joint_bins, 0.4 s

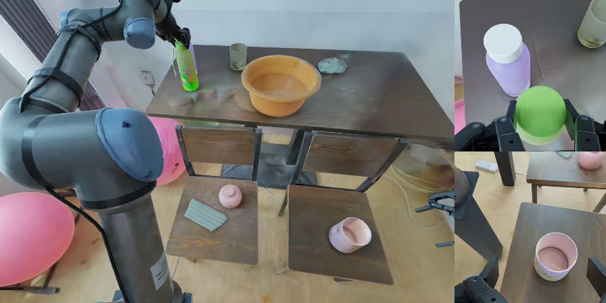R joints -126 -94 -113 -94 119 -139, 279 -511 323, -7 64 -76, 100 8 -3, 87. L joints -80 -125 -51 -62 77 20, 876 248 532, 54 -15 -83, -26 -96 0, 48. Camera 88 -4 914, 59 8 -81, 7 -100 -4

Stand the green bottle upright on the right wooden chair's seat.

128 128 128 128 128 128 255 129 129 148 107 127 128 23
